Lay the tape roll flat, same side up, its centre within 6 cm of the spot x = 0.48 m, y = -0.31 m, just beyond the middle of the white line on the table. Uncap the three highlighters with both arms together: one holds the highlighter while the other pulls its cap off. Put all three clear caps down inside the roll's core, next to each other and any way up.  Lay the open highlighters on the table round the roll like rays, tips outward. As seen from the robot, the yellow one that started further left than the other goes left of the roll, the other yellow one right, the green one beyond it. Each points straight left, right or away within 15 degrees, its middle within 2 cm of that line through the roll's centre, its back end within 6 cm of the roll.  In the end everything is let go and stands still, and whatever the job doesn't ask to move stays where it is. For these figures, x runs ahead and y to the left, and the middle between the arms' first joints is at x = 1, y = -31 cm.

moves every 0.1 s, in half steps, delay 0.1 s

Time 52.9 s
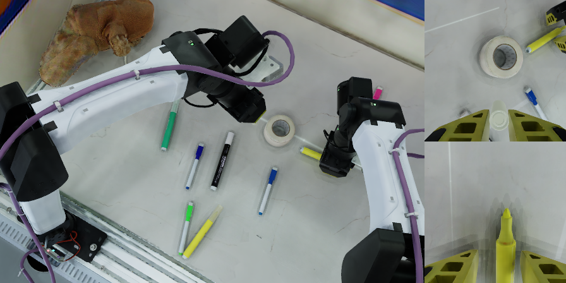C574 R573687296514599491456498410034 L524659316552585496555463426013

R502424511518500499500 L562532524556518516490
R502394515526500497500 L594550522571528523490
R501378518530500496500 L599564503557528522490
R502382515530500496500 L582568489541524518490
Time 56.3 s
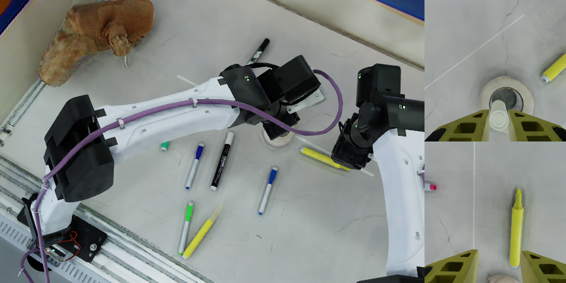C574 R574666299516598508456514411034 L542667317545587520542499409013

R488442451 L503506498
R491468461494500501500 L503506498
R494490466491500501500 L503506498
R496496473491500501500 L503506498
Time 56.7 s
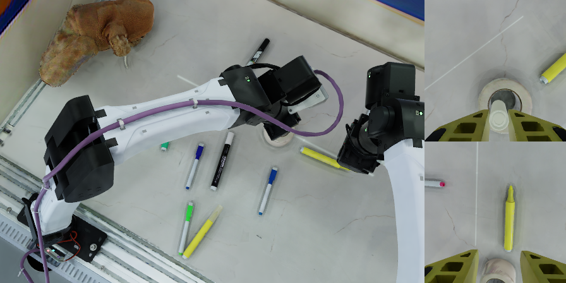C574 R573658295516598510456516411034 L542667317546587520542499409013

R497496474491500501500 L502508499
R497496474491500501500 L502508499
R496496477493500500500 L500506500
R497496479 L500506500
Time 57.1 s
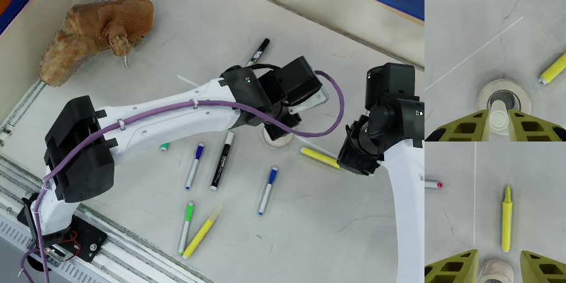C574 R572658294516598509456515411034 L543667317546586520541499409013

R498496485 L500504500
R499502487 L500502500
R500508493 L500500500
R501510495
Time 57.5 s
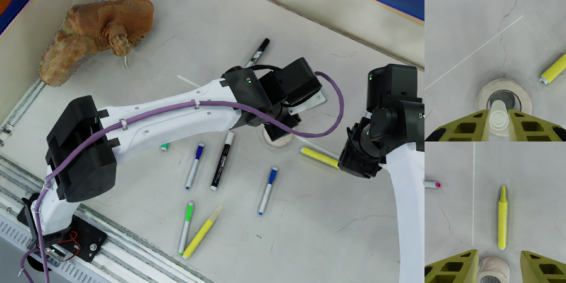C574 R572657293515598508457514411034 L543668317546587520541499409013

R502506499
R502506499
R501504502
R501504502
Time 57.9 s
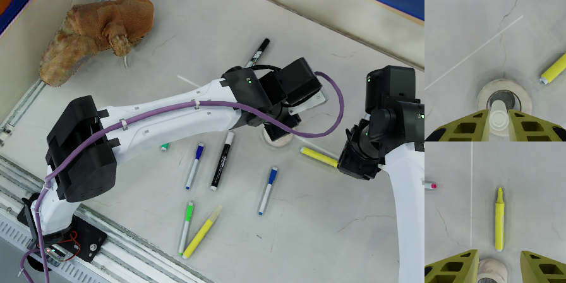C574 R572657292515599507457513411034 L543668317546587520542499409013

R502502503
R502502503
R504502502
R504502502
R502502503
R504502502
R502502503
R504500502
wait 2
L497514499499500503490
L497526499499500505490
L495540499496500509490
L495552499497500511490
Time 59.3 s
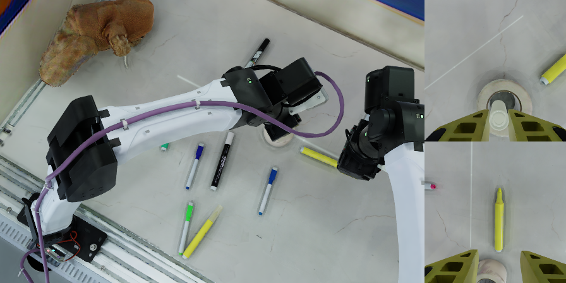C574 R572657292516599507457513411034 L543669317545587520542499409013

L490552503495498512490
L488548507496498509490
L491532508497498506490
L491518508
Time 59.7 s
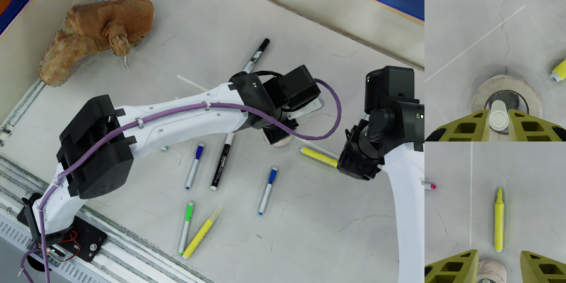C574 R572657292516599507457513411034 L542676317541590518542499409013

L492510507
L492506507
L492506507
L492506507
L494506506
L495506503
L495506503
L495506503
L495506503
L497504502
L497504502
L496504500
hold
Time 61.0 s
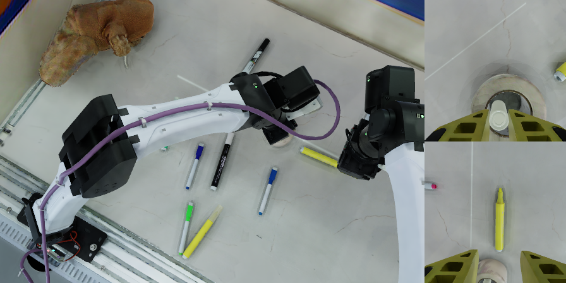C574 R572657292516599507457513411034 L542678317540590518542499409013

hold
hold
hold
hold
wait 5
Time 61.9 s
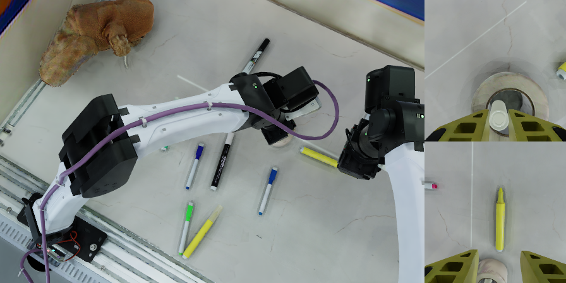C574 R572657292516599507457513411034 L541679317539590517542499409013

hold
hold
L502496499
L502496499500500500514
L502496499500500500514
L502496499500500500511
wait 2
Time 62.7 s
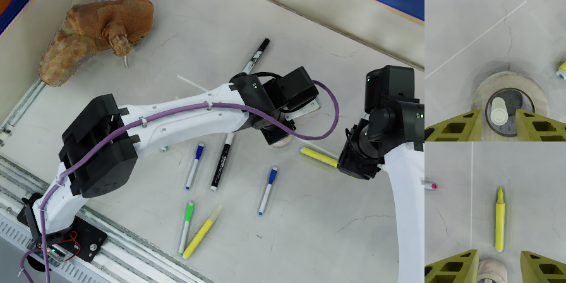C574 R572657292516599507457513411034 L541679317539590517542499409026

hold
L504478502501500495500
L505458504504500491500
R483500507502490496514 L493432511501494486500
R470502515505480493514 L482406517498490480500
R433504520506460483508 L443408538486478476500
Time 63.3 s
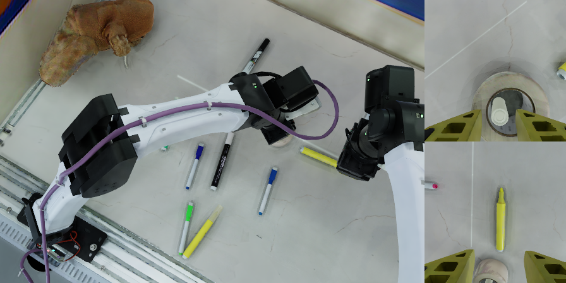C574 R572657293516598508458514410044 L541678318539590518543499410026

R403508520506444475500 L412420551474468471500
R370506516505430469500 L384456563464460477500
R360488517510422466500 L382480571460458479500
R357472521517418465500 L386494567458460480500
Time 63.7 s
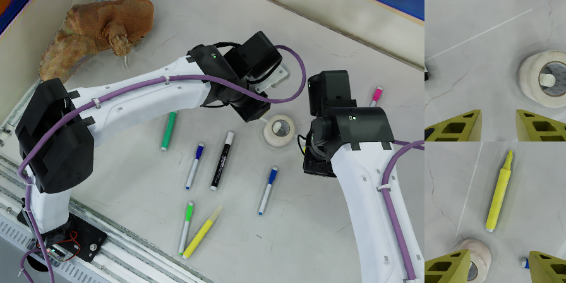C574 R554663296523597512487515402048 L524671328541590516559486421026

R358470518517418465500 L386496559458462480500
R361472519517418465500 L386490555458462480500
R359478520514418464500 L387486552459462482500
R358486518511416463500 L394486545462466483500
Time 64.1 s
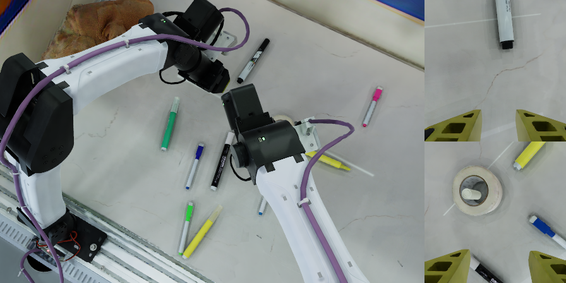C574 R527663299529591529533519407048 L502676343542590509577470443026

R357496521510416462500 L402490539464470486500
R353506526507416461500 L430494527472478488500
R349508530508414463500 L453496523481484491500
R348504533511416463500 L485500506486494492500
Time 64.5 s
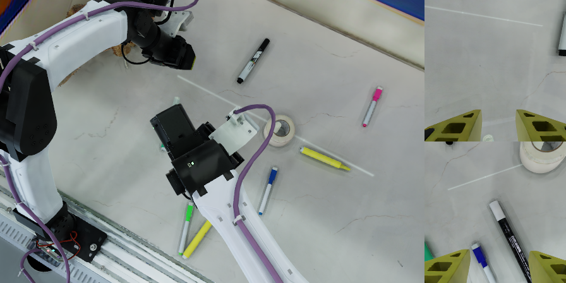C574 R502664300527586544572513432048 L484675354544589507584461463026

R348500533512416465500 L503502494489500493500
R364506538513428471500 L511500487489502493500
R382514539514440476500 L512496488492502493500
R433528528510464485500 L510498489492502493500
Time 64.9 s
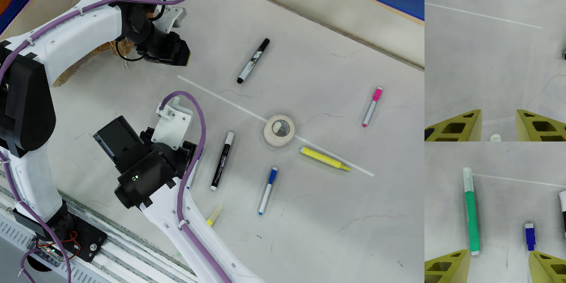C574 R478667303518581556594502466048 L482676355545589506585460466026

R472536516507484492500 L511498491492502493500
R496522509505494497500 L509498492493502495500
R501514506 L505500493
R502510503 L501500495
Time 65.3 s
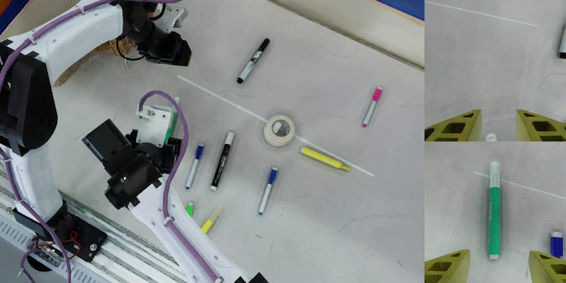C574 R472672305515579559597499476048 L483676354547588503584457466026

R502506503
R501506502
R503506501
R503504501
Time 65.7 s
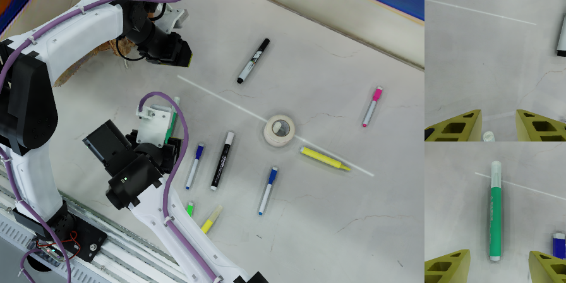C574 R472672306515579559597499477048 L483676353547588502583456467026

hold
R501496502
R501492502
R501492502
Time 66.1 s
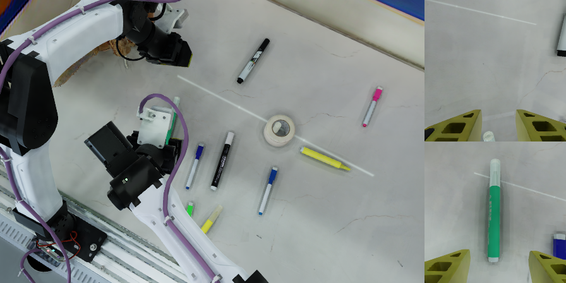C574 R472674306516579560597498477048 L483676353547588502583456467026

R500492500
R500492500
R500494500
R500494500
R500494500
R500494500
R500494500
R500494500
R500494500
R500494500
R499494498
R500494500
R500494500
R500494500
R500504512
R501514522499498498500
R497528546
R493546567500496500500
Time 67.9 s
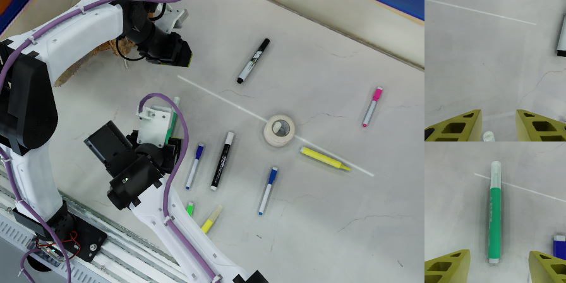C574 R472672307515578561597499477048 L483676353547588502583456467026

R497580562497496499500
R505608544493498495500
R500602523491496496500
R491582517494496501500
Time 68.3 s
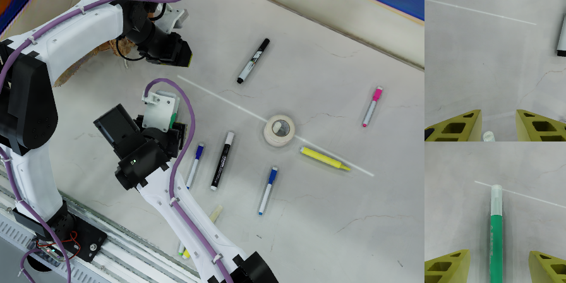C574 R474677316517577562597498476048 L483676353547588502583456467026

R487560510495496503500
R485554506496496505500
R487556501495496503500
R487556501494496501500
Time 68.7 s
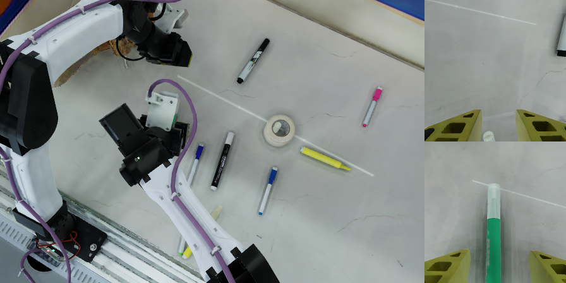C574 R475680318517576562597498476048 L483676353547588502583456467026

R489558497491496501500
R491560496491496501500
R491560496491496501500
R491560496491496501500
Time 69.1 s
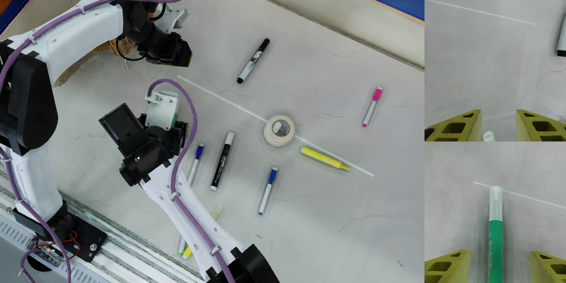C574 R474680318516576563597499476048 L483676353547588502583456467026

R493554495491496501460
R494538497493496500460
R495514499497498502471
R496506498498498501487
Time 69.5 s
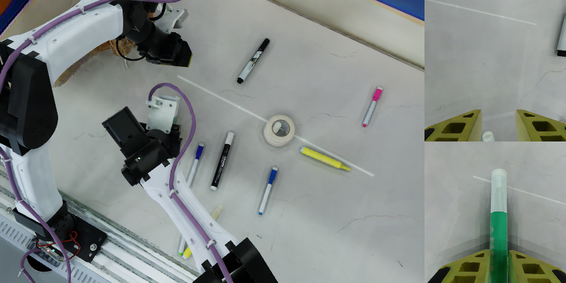C574 R473686318516578561597498477014 L483676353547588502583456467026

R496506498498500501487
R499506498498500501487
R501504497
R501504497
R497484502502500503490
R494462506506498506490
R491432508509494516490
R485402506512490525490
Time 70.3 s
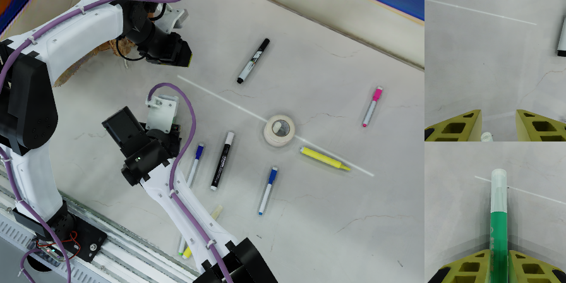C574 R473686318514578561597499478014 L483676353547588502583456467026

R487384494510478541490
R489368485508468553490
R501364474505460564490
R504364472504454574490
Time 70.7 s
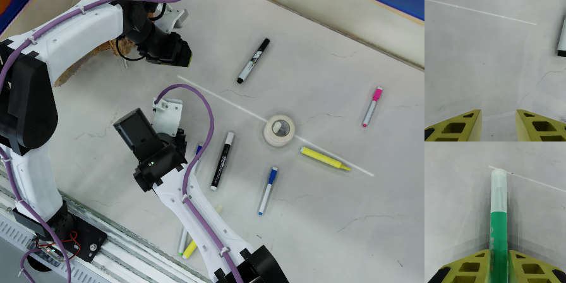C574 R474683313497582556598512486013 L483676353547588502583456467026

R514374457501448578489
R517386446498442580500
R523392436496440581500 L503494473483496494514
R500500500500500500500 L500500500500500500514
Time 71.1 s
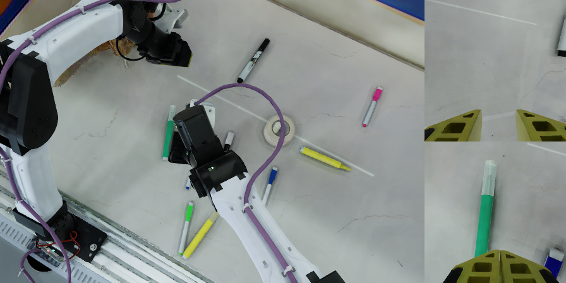C574 R483677305461581544590544499000 L483676353547588502583456467029

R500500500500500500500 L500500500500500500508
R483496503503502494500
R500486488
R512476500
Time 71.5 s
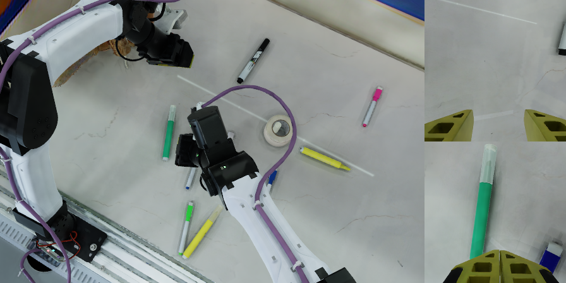C574 R483679304457581540588547502000 L483676353547588501584456468039

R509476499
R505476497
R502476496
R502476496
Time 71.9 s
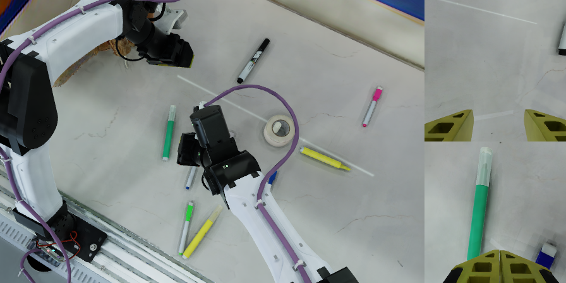C574 R484679304457581540589547501000 L483676353547588501584456468039

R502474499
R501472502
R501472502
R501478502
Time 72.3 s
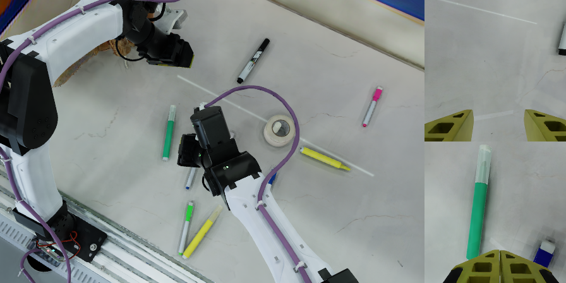C574 R485678304457581540588547501000 L483676353547588501584456468039

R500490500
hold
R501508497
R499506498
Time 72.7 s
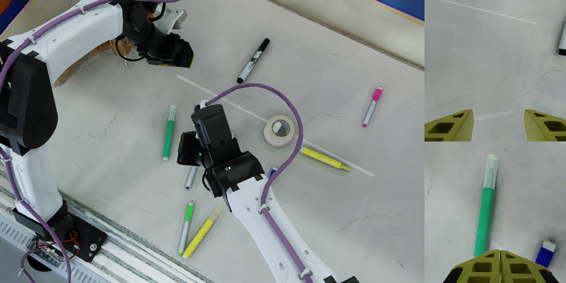C574 R485675304456580542588548501000 L483676353547588501584456468039

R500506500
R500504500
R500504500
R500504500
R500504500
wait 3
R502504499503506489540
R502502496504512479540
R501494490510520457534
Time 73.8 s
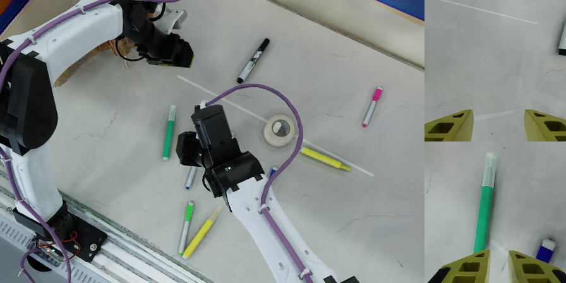C574 R485676304457580542588547500027 L483676353547588501584456468039

R494484482516528440509
R477460481525530428505
R471438489532532421500
R470444504536530430500
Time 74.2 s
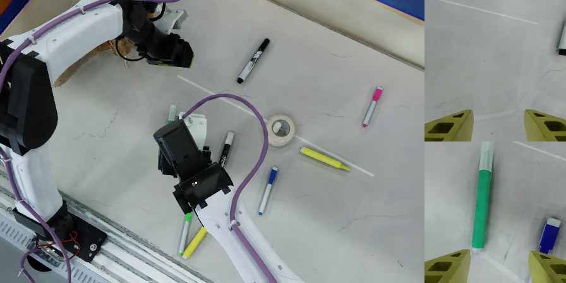C574 R479674298481586548597524496048 L483676353547588501584456468039

R475478512532530440500
R498530508516522456500
R510556508506516471500
R518542508503510482500
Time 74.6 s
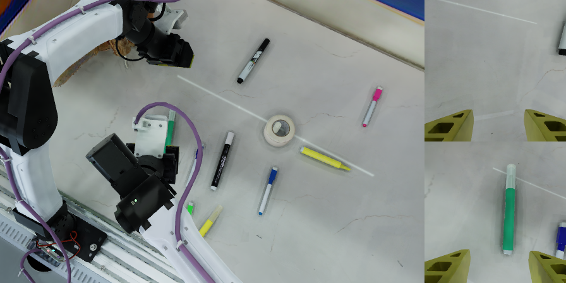C574 R469669298501580560600504492048 L483676353547588501584456468039

R513522511505508488500
R513516511506508490500
R513516511506508490500
R513516511506508490500
R513516511506508490500
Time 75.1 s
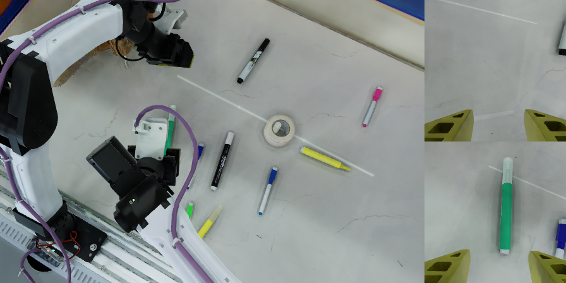C574 R470671298504580560600502491048 L483676353547588501584456468039

R511516510504506491500
R507512508503504494500
R502502508
R499492505
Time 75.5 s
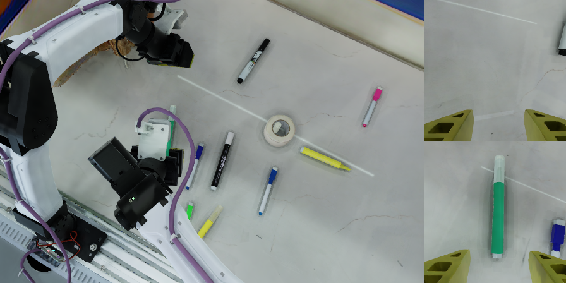C574 R472674299509579560599498488048 L483676353547588501584456468039

R496490505
R495492503
R495492503
R495492503
R495492503
R495492503
R497494502
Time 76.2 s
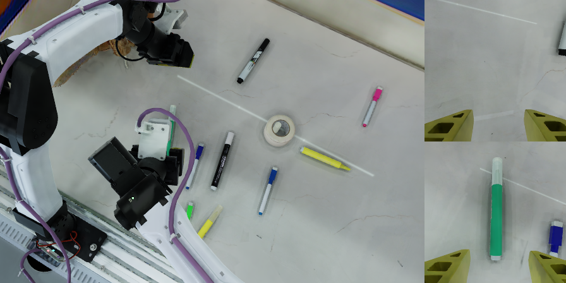C574 R472674299510579561599497487048 L483676353547588501584456468039

hold
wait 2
R500508512
R500518523500498500500
R495534547
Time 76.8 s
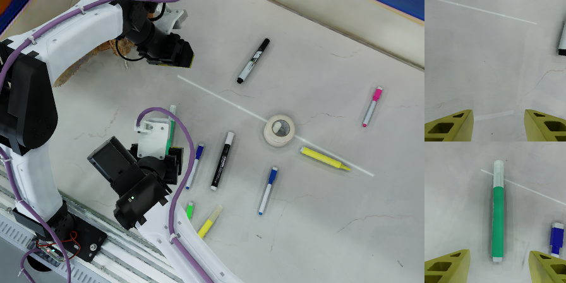C574 R471673300509578562599498487048 L483676353547588501584456468039

R495554563500494500500
R502568559
R505572544497494499500
R497560523496494500500
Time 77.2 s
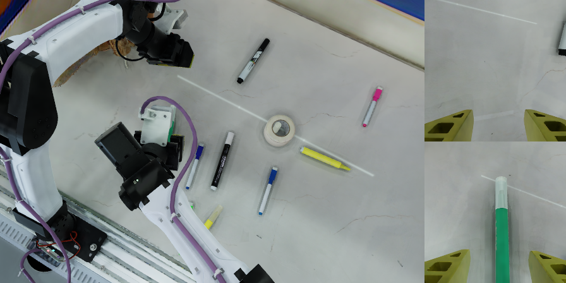C574 R472679309510577563599499485048 L483676353547588501584456468039

R490546511496492500500
R489534502496492500500
R489528497496492500500
R491526496495492499500
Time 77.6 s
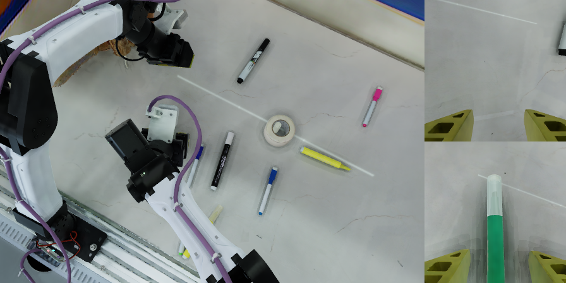C574 R474685312511577563599499484048 L483676353547588501584456468039

R493526495493492500500
R493528492492492498500
R493524492493492500500
R493522492495492499500
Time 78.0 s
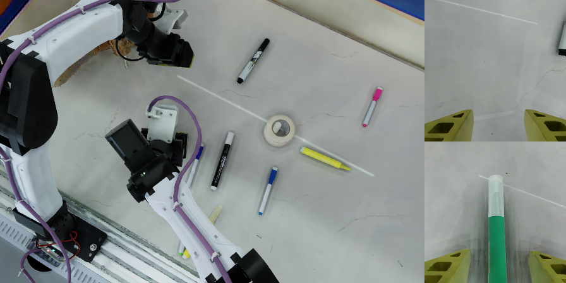C574 R474685312511577563599499484048 L483676353547588501584456468039

R494522494495492499500
R496522493495492499460
R498520492495494499460
R500514493495496499471
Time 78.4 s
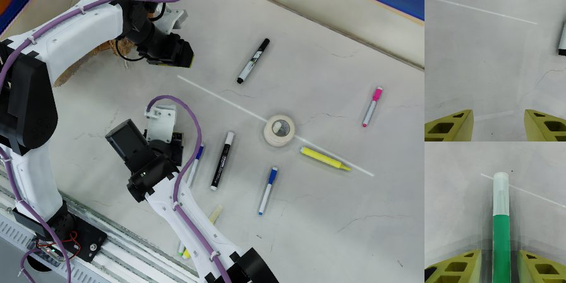C574 R473686312509577563599499487022 L483676353547588501584456468039

R502512492496498498487
R503512494496500498487
R503512494496500498487
R505512493
R505512493
R502488499499500503490
R498464504504500507490
R493432500505492520490
R487400494504482535490
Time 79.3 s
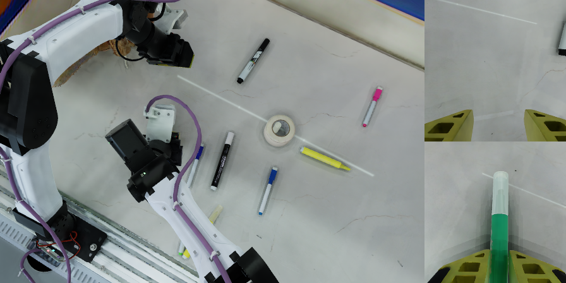C574 R472686312508577563599500488014 L483676353547588501584456468039

R496380473497466558490
R503364461493452576490
R522362455489448585490 L502496480485498495500
R529362458491446588490 L504492459472494491500
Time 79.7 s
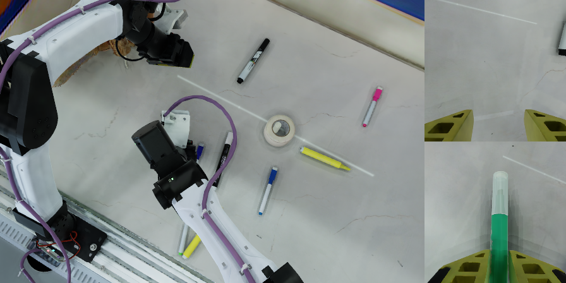C574 R477683304483584552598520499014 L483676353547588501584456468039

R531370454491446588490 L510480427446488483500
R531380442490444589490 L512470402424482477500
R532384432488442590490 L515458387406478469500
R536382423488440590490 L515448383395474467500
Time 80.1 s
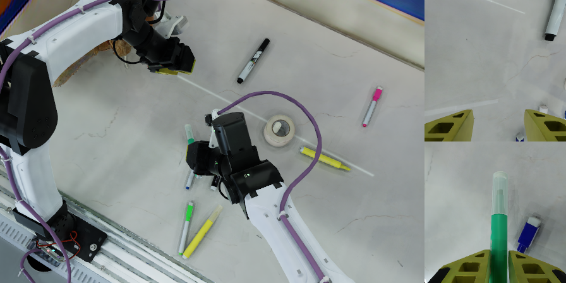C574 R491676297445576533582557507014 L485674345554583487581445479039

R542378425490444589490 L516442382391472464500
R546382424489448585490 L518438381388472463500
R536402439491458568490 L522442378389472465500
R528422461494468552490 L522450378390472467500
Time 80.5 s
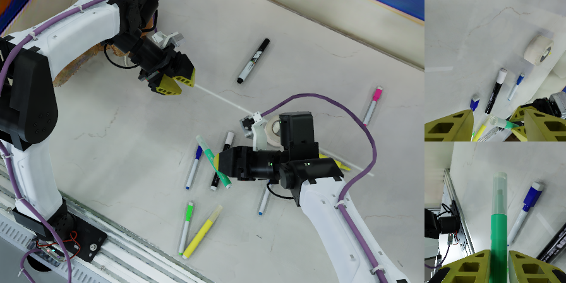C574 R503667290415552513553584513014 L488668330569562462570430514039

R516444479498480536490 L529462391411476478500
R506452487499486526490 L537466400434482485500
R500454493501492518490 L535462424461490493500
R497452499504494514490 L529452443482498492500
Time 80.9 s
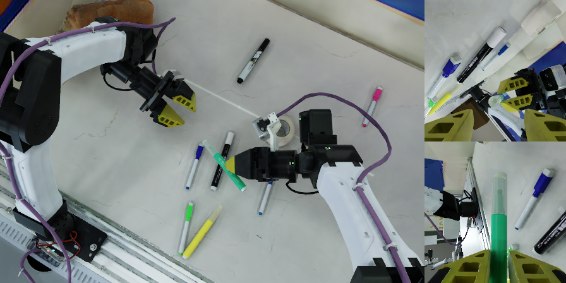C574 R508665288408540505540591514014 L490670313577539449563439548039

R495452499503496512490 L519448473492498491500
R494454501503496512490 L509458483493496492500
R494456501502498511490 L504466484490496494500
R494458501503498510490 L504466484490498494500
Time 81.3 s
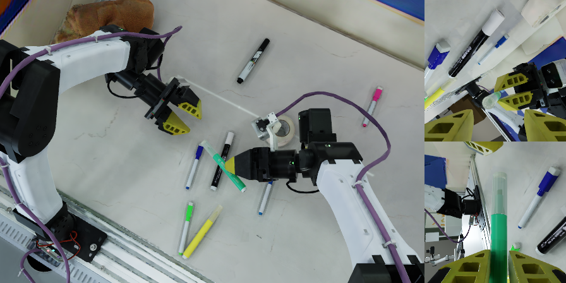C574 R508664287408538503538591515014 L493668310577537448562439549039

R496464500502498508490 L505464485492498493500
R497470499503498505490 L504464486492498493500
R498478501 L503468485493498495500
R499486498 L502478487492498498500
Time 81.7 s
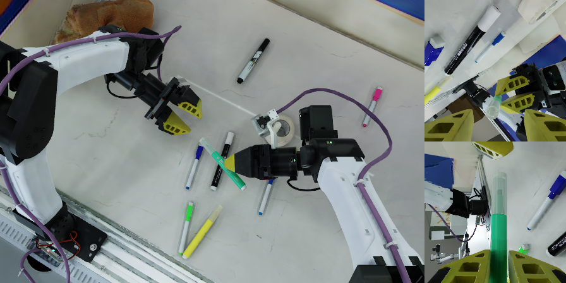C574 R507661288406535502535593515014 L493665309578535449560438550039

R499492498 L498490489492500502500
R500492500 L499500494493500504500
R500492500 L498504497
R500494500 L499504498
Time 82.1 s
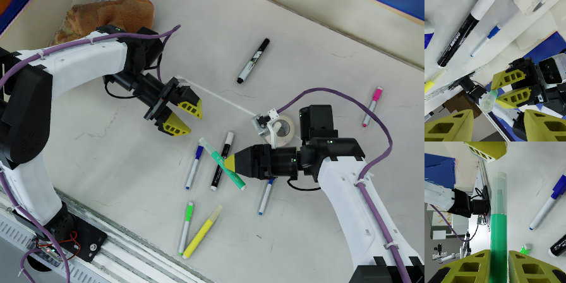C574 R507660288406534502534593515014 L493663308579533448560439552039

R500494500 L499504498
R500494500 L500504500
R503494501 L498504501
R502494499 L498504501
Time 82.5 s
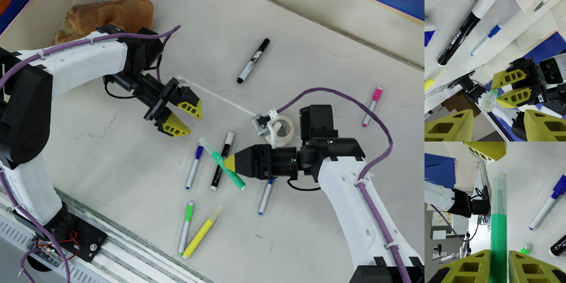C574 R507660288406534502534593515014 L493663308579533448560440553039

R500498500 L499504503
L499504503
L499504503
R503504501 L499504503
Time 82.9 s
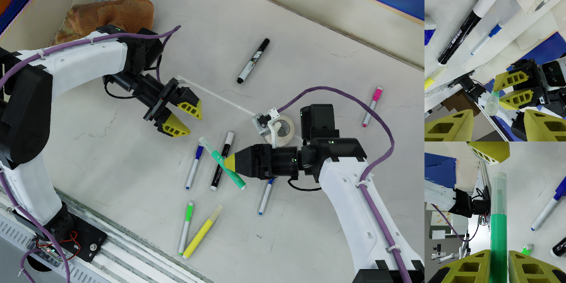C574 R507659288406534503534593517014 L493663307579533448560440553039

R503504501 L501504502
L499504503
L499504503
L501504502
L499504503
L503504494502500499530
L507506484502500499530
L517506465502500499516
L525502448
